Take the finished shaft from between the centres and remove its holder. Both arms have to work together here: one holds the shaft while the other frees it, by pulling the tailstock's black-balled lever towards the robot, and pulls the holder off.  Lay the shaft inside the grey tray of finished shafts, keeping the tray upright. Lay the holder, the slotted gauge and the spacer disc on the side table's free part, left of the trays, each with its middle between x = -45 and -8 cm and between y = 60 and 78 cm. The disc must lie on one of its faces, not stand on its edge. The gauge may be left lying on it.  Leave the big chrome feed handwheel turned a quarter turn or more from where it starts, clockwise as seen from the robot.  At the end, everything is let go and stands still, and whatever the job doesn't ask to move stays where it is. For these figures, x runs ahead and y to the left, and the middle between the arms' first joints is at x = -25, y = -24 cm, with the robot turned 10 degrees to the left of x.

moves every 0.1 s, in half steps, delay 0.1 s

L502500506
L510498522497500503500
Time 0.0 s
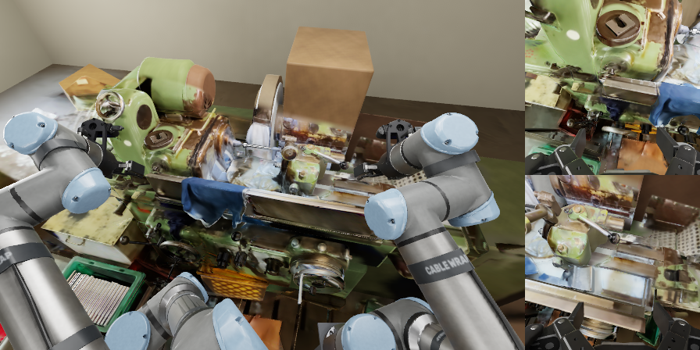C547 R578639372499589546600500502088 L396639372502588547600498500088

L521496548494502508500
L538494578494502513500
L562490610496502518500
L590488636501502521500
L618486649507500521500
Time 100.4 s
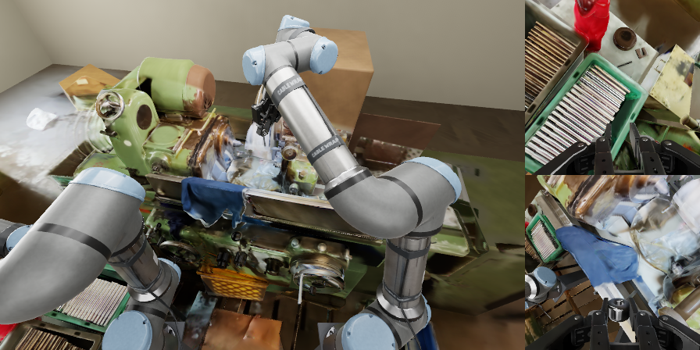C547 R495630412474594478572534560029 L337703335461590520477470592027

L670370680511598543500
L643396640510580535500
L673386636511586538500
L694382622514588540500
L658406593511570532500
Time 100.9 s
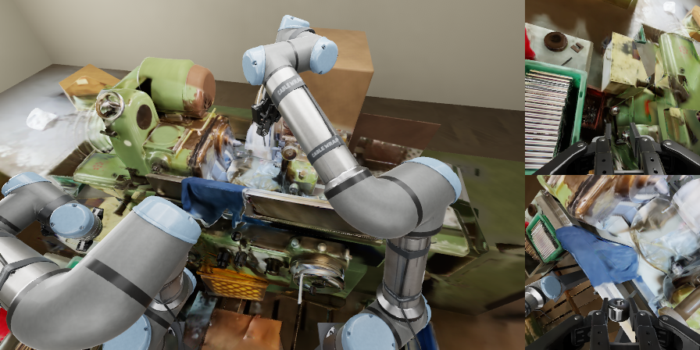C547 R495630412474594478572534560029 L359686358458580543525465590027

L675402580513572531500
L676406565515570531500
L677410552514566529500
L662420538516560526500
L626438526511546519500
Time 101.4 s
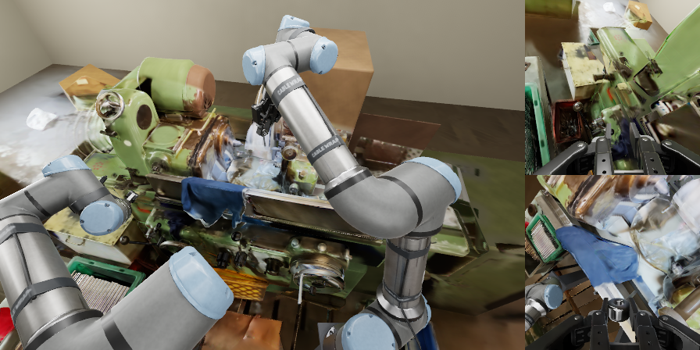C547 R495630412474594478572534560029 L385672369465570562561467572027

L584458515508530512500
L549476508505518507500
L527488503501510504500
L513494502
L506498500
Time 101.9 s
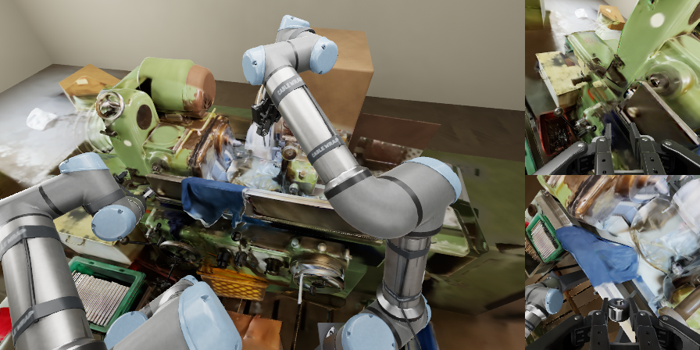C547 R495630412474594478572534560029 L395667371470566569572468562027

hold
hold
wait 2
L508496510503504501500
L528482537506518506500
L563464575513538512500
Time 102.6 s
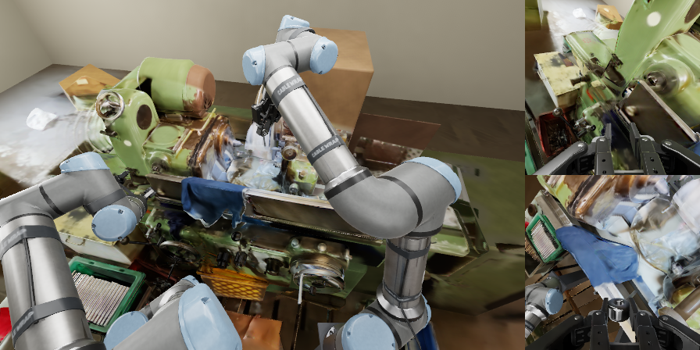C547 R495630412474594478572534560029 L396666371471566570573468560027

L609442616520562521500
L666420651526584527500
L726404672535602532500
L695420637528584526500
L740414632535592528500
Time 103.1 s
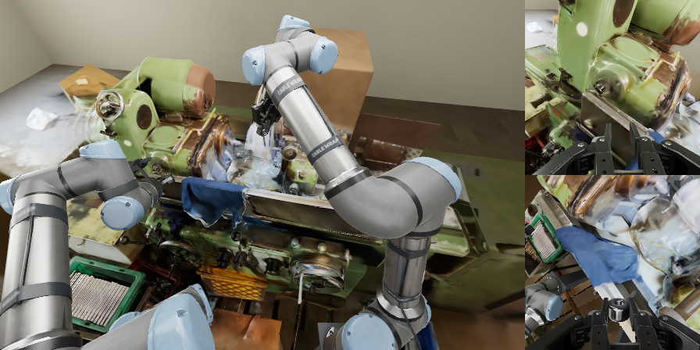C547 R495630412474594478572534560029 L417656391493554584593473525027

L683438590526566520500
L734428587533578522500
L779420575540586522500
L734436555532572518500
L764432538536576517500
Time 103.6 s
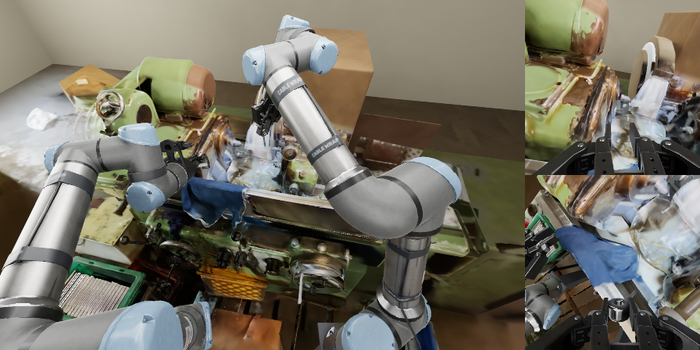C547 R495630412474594478572534560029 L452645405524540588597485481027

L767436518538574516500
L708450507529558511500
L698454496529552509500
L652466491522540507500
L606476492515528505500
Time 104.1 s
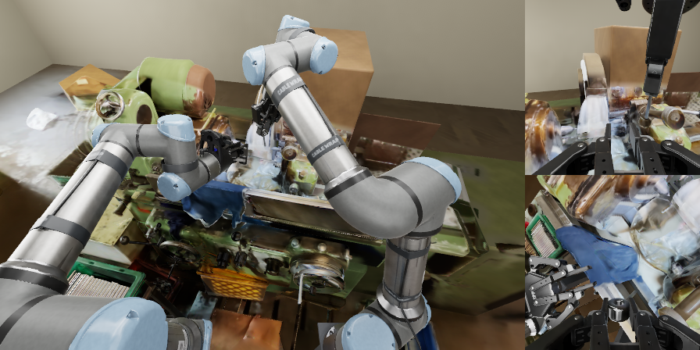C547 R495630412474594478572534560029 L485637407550528582586497449027

L566486494510516503500
L535494498504508501500
L517498500
L507500502
hold
